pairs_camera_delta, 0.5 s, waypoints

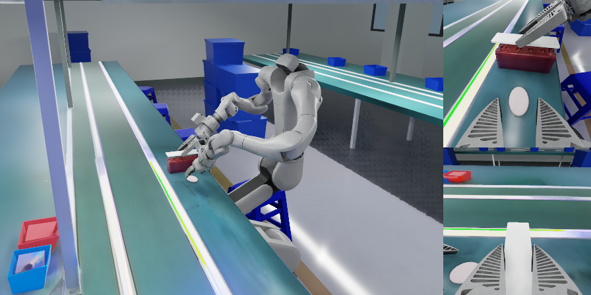R -205 20 2062, -72 69 -3, -35 -33 88, 55. L -133 128 1938, -36 42 83, 87 -18 47, 74. Camera 832, 0 -94 -34

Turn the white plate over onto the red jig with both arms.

R: position x=+3 y=+16 z=+5 rotation rx=-0.3 ry=+0.2 rz=-0.3 grip=-5 | L: position x=-8 y=+12 z=+23 rotation rx=+0.4 ry=-0.1 rz=+0.2 grip=-1
